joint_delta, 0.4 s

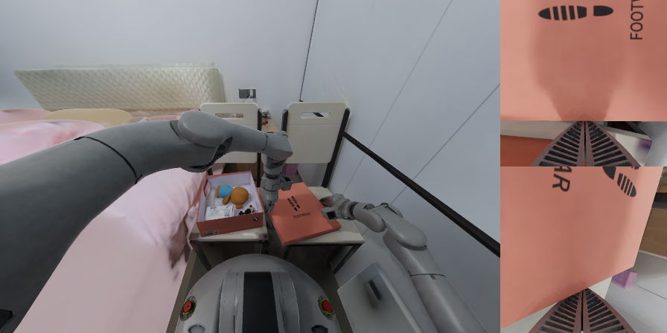R joints -66 -23 16 -109 -75 23 46, 555 -373 38, 75 4 -66, 61 35 71, 0. L joints -41 -11 118 -54 -73 64 -33, 483 -66 44, -3 1 -100, -97 -26 2, 0. Base. Camera 44 24 653, 81 0 -59, 0 -100 0

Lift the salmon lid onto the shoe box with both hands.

R448539526500522497407500 L484528521462522466474500 B500500500
